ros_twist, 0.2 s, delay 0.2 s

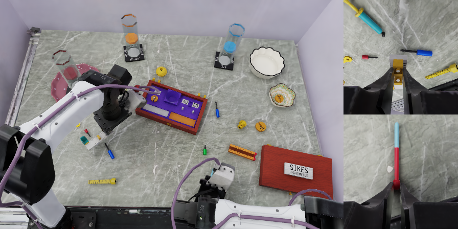R 102 -142 18, 60 -22 -77, -34 -94 0, 9. L 286 189 81, 0 0 -100, -74 -67 0, 13. Camera 11 12 851, 40 -4 -92, 1 -100 5

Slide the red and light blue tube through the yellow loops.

right_twist: {linear: {x: 0.068, y: 0.165, z: 0.115}, angular: {x: 0.15, y: -0.10, z: 0.25}}
right_gripper: {position: 0.000}
left_twist: {linear: {x: 0.019, y: -0.024, z: -0.001}, angular: {x: -0.04, y: 0.00, z: 0.16}}
left_gripper: {position: 0.000}
